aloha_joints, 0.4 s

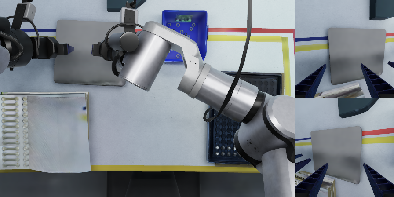R joints -68 -19 61 -72 -56 61 -21, 438 85 79, 28 35 -90, -6 -92 -38, 90. L joints -58 66 -67 -82 89 49 65, 447 253 76, 24 -26 -93, -6 -96 26, 89. Camera 288 -23 848, 2 2 -100, 0 -100 -2
[-1.004, 1.155, -1.169, -1.432, 1.558, 0.857, 1.134, 0.86, -1.182, -0.330, 1.064, -1.254, -0.973, 1.065, -0.367, 0.87]

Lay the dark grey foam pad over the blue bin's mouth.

[-0.965, 1.074, -1.185, -1.323, 1.551, 0.803, 1.194, 0.87, -1.145, -0.275, 1.095, -1.138, -0.955, 0.976, -0.416, 0.87]
